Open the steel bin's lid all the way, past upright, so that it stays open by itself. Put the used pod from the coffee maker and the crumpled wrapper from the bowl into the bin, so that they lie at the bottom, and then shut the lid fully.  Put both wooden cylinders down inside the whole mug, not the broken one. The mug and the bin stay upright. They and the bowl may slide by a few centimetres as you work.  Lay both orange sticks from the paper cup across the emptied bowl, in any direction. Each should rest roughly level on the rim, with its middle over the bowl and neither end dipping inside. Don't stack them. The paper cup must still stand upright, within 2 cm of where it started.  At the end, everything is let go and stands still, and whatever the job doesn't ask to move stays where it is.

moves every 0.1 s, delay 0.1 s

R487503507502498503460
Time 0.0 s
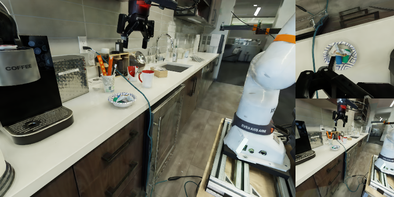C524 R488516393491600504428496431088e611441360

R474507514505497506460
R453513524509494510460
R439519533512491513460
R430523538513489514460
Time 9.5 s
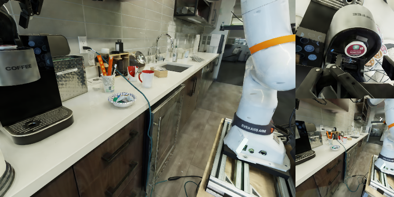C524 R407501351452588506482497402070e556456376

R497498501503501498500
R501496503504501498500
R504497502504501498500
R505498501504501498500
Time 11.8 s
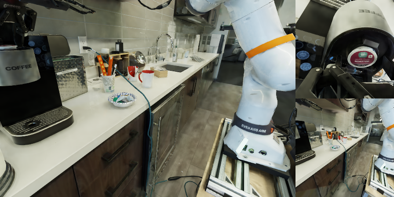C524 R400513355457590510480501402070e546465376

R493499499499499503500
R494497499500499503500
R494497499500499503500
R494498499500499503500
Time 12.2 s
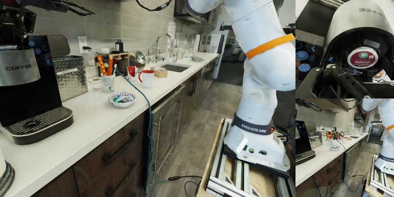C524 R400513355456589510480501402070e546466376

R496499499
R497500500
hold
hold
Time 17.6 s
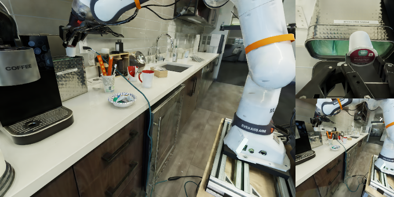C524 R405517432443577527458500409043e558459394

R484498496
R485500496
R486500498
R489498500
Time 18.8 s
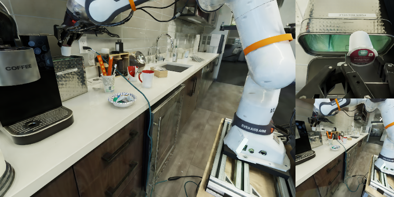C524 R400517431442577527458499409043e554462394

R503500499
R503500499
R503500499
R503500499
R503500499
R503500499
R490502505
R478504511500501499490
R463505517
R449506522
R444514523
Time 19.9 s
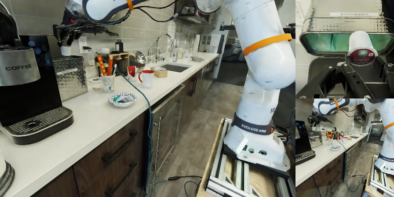C524 R397517433444578528456500410043e550467395

R445521523
R453532520
R462538518
R469542516501499503490
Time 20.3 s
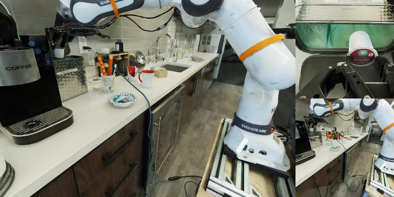C524 R386524437444578527456500410043e540479397

R474542515502499503490
R476541514502499504490
R476540512502499505490
R476541512502499506490
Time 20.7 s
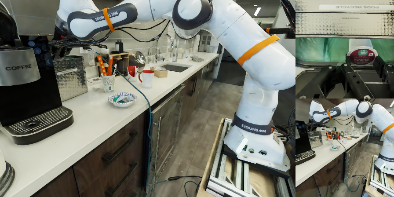C524 R383536439445579528456501410043e535488397

R477542512502499506490
R478538512501499506490
R479534511501500506490
R482522510501500506490
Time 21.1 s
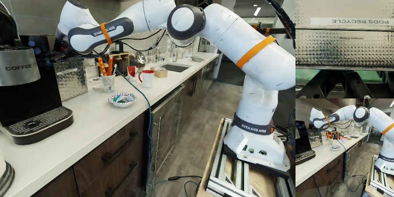C524 R379547440444578528456501410043e532496398

R485512509501500506490
R488505508501500505490
R491503508501500504490
R492503508501500504490
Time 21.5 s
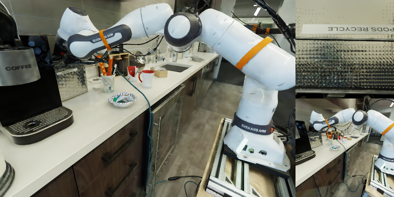C524 R378549440442577529456501410043e531500398

R493504507501500504490
R493504507501500504490
R495503505
R497501503
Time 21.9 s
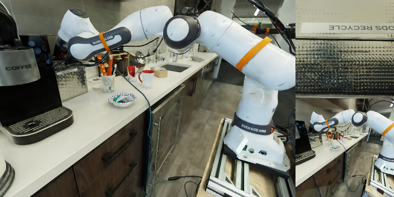C524 R376551442440575529457500410043e530502398

R499499501
R500497500
R501498499
hold
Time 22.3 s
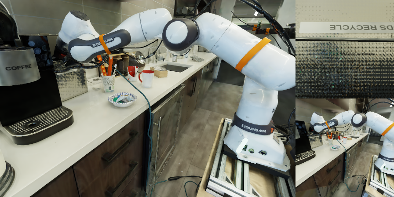C524 R375550443439574529456500410043e530504398

hold
hold
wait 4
R502500499500500499523
R502500499500500499523
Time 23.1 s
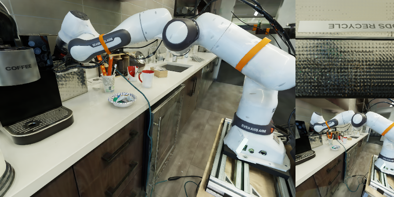C524 R375550442439574529456500410043e530504398

R502499499500500499523
R502499500499500499516
R508486497500500499507
R514473494
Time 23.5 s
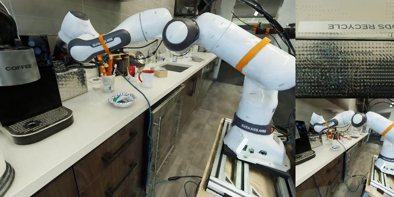C524 R375550442439574529456500410066e531501398

R521460491
R527453490
R537448488499499497500
R544448485498499495500
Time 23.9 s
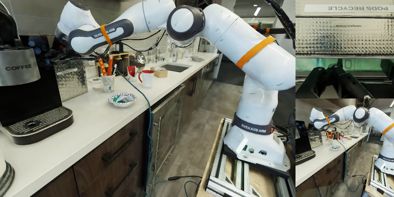C524 R379537440439573530456500410066e535490398

R557459480497495492500
R567472475496491489500
R584495472495482483500
R597513471495475479500
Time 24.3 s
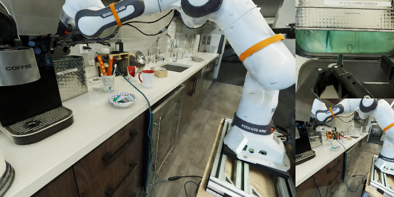C524 R392526436441577525461501408066e546473398

R605523471496470477500
R608527471496467477500
R606530470498466477500
R603530469499465478500
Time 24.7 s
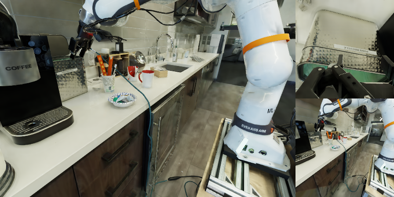C524 R420534431456589507489502401066e562459399

R597532470501465479500
R592534471502465480500
R587537473504465480500
R583539474505465481500
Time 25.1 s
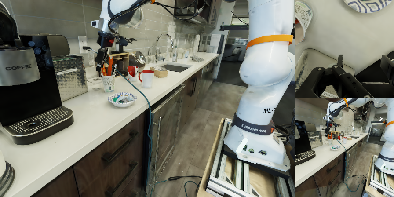C524 R448547425477597498522503402066e573451396

R575536475505467483500
R567532478504469485500
R551521483504474488500
R538512488503479491500
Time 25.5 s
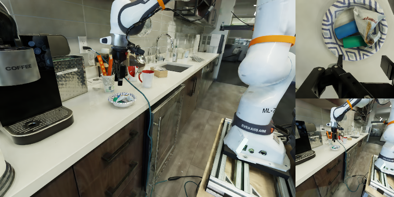C524 R470562420496600498548500412066e577448391

R519501492502485496500
R507493495501490499500
R498489497501493500500
R494487498501494501500
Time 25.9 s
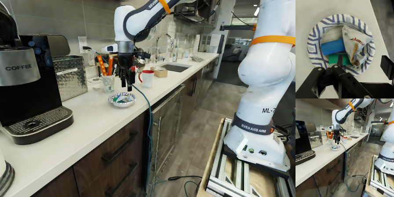C524 R476565418501600499555499416066e578446389

R493488497500495501500
R492488497500495501500
R493489497500496501500
R494491498
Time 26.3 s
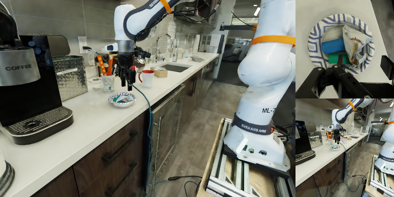C524 R476563418501600501558500418066e579446388

R495494499
R496497500
R498500500
R498502499
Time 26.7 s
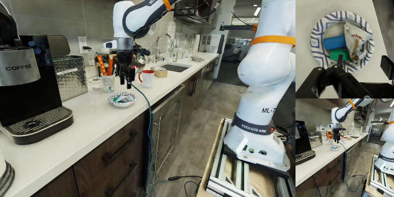C524 R475561418500600501559501419066e579446387

R499502499
R498503498
R498502498
R498502498
R498502498
R498501499
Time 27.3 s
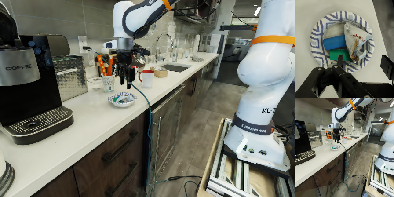C524 R475562418501600500559500419066e579446387

hold
hold
hold
hold
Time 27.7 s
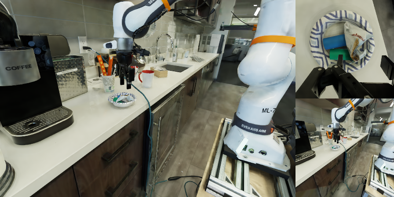C524 R475562418500600500559500419066e578446389

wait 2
R500511500
R499522501500498500500
R499528501
R498531503
R498530504
R498528505503499502500
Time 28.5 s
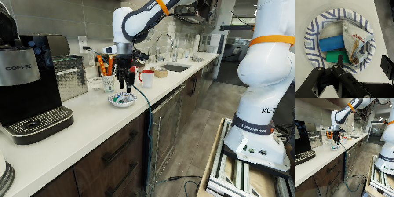C524 R475568417502600497560496420066e576448392

R499527504503500502500
R499525504504501502500
R500524504504501502500
R500523503504501501500
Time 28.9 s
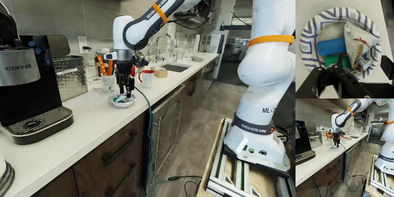C524 R474575417501600496561496421066e574450396

R500518503504501501500
R500512503504501501500
R499507503504501502500
R499504504504501502500
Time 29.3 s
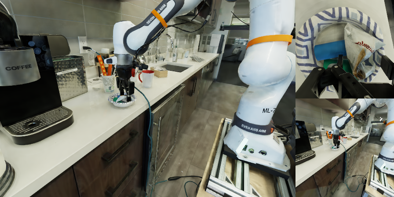C524 R474579417502600496561496421066e573451398

R499503504504501502500
R500503504504501502500
R501503503504501501500
R502503501
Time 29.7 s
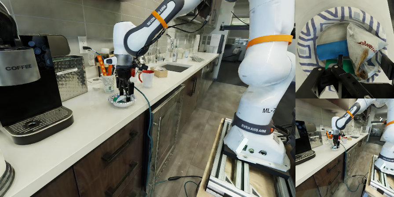C524 R474579418500600498561498421066e573452398

R502501500
R502499500
R502498501
R502498501
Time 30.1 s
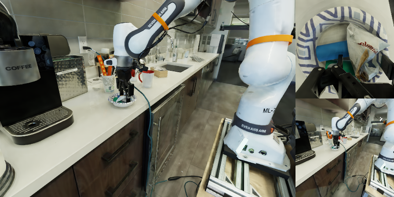C524 R474580418500600500560500420066e572451397

R502498501
R502498501
R501498500
hold
R500499500500500500460
R500500500499500500460
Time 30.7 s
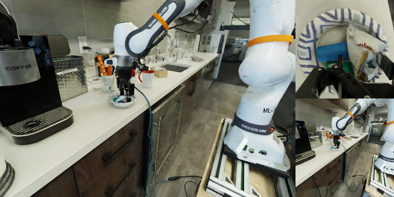C524 R474579418500600500560500420063e573451397

R500500499499500500460
R500501499499500500460
R500502499499500500460
R500501499499500500465
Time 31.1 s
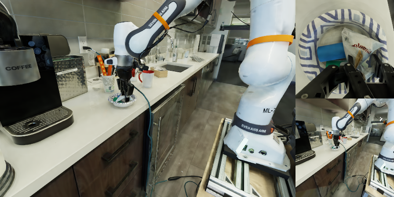C524 R474579418500600501560500420028e573451397

R499501499499500500472
R499501499499500500476
R499501499499500500476
R499501499499500500476
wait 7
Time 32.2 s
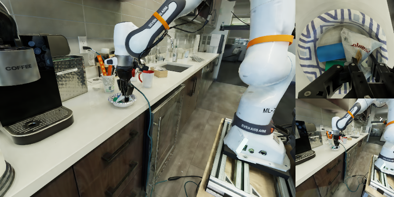C524 R474579418500600500560500420024e573451396

hold
R499485500
R499469500
R494451503499502502490
R492436506500505503490
R479425512499513507490
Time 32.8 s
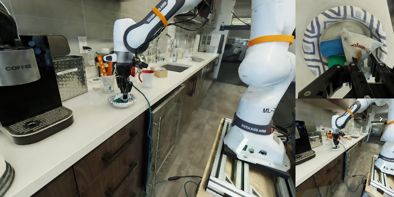C524 R471572418497600497558499418024e575450394

R467420517498520510490
R457420520496525513490
R451423522495529514490
R446429523494532516490
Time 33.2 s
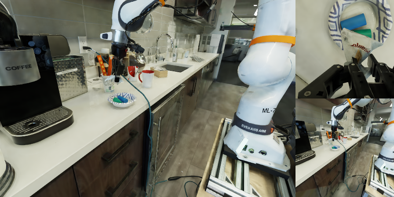C524 R458549423481598496539503408024e578447391

R442434524494533516490
R434441527496534518490
R427448529497534520490
R419458530499535522490
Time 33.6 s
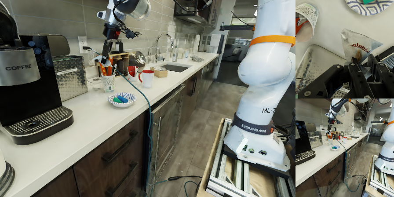C524 R441530431463593500507503400024e576449392

R415465533501536522490
R417472531502533520490
R421475529502531519490
R435480524502524516490
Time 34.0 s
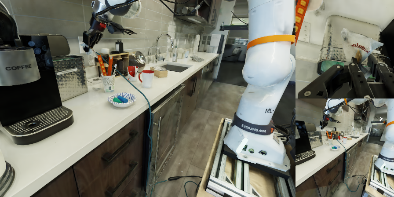C524 R420521439447583517473502404024e568454396

R448483521502519513490
R466488515502512508490
R479490511502508505490
R488492508502505503490
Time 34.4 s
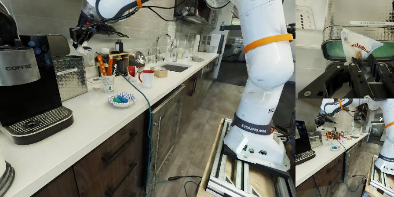C524 R409518443443578524459498409024e560459397

R492493506503503502490
R494495504503502501490
R495496503503502501490
R496497502
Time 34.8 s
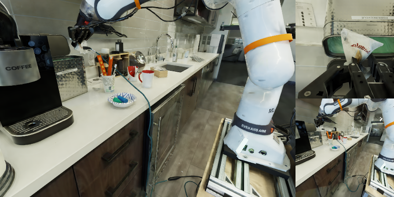C524 R407517444442577527457499409024e559460397

R497498501
hold
hold
hold
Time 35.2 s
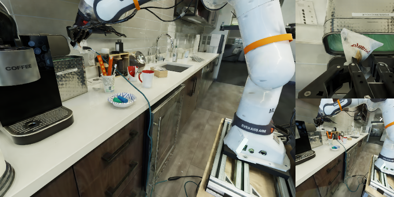C524 R406516444442576528457500410024e558460397

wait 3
R489502506
R477504512499500499490
R464506518
R456510522499499497490
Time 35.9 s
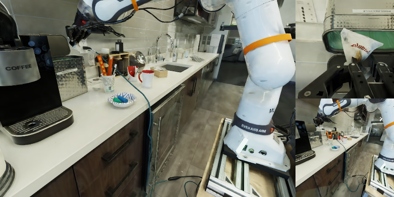C524 R403516446441576528456499410024e554465399

R455514522499499497490
R457516522499498497490
R469525517499498496490
R480531512499498496490
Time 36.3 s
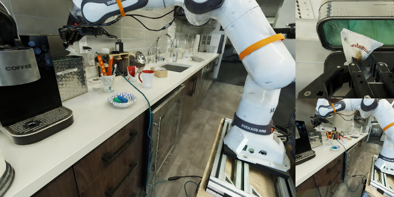C524 R392521451443578527456499410024e544477402

R490537507499499496490
R497539504499499495490
R501539503499499495490
R503538502499499495490
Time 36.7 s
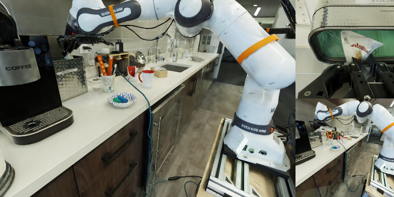C524 R389533452446580526456499410024e539486403

R503534502499499496490
R503530502499499497490
R502519502
R502509503
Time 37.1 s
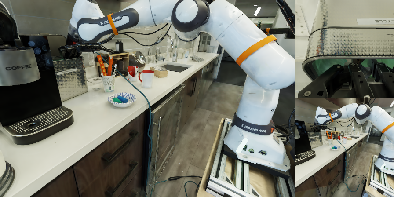C524 R390543452449582525456499410024e538489403

R502502503
R502498502
R502498502
R502498502
R502498502
R502498502
R502498501
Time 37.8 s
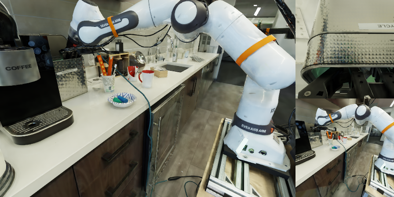C524 R389544452448582525456500410024e537489403

R502498501
R502499500
R502499500
hold
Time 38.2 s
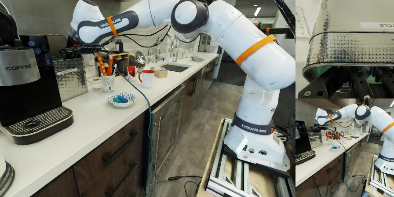C524 R390544453448582525457500410024e537489404

R501500499
R501500498
R501501498
R501501498499500500526
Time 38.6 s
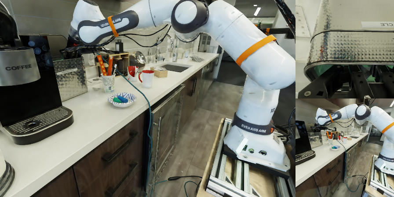C524 R390544453448582525457500410024e537489404

R501501498499500500526
R501500498500500500526
R502500498500500500518
R502497500501506501509
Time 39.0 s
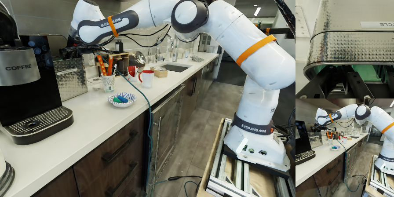C524 R390544453448582525457500410049e537489403

R502494502502513502500
R503492504502519503500
R503490504504522503500
R506492501504518503500
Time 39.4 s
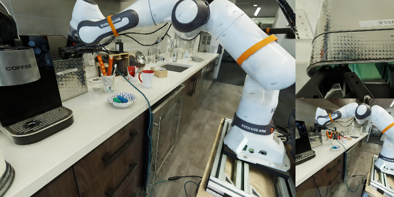C524 R390542453450581531446498416050e538487401

R509494499504513502500
R514496496503508501500
R517497495503505501500
R519498493502504500500
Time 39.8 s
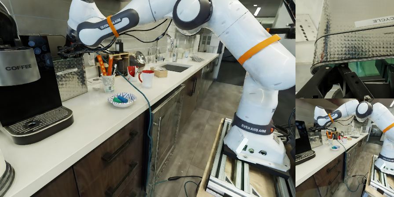C524 R393541453452580536438499421050e539483399

R520499491502503500500
R516500492502502500500
R512502494
R508504496
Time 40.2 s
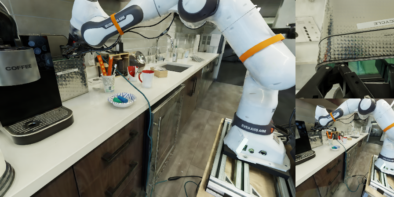C524 R396539451451579537438498422050e541478398

R506505497
R504505498
R503505498
R502505498
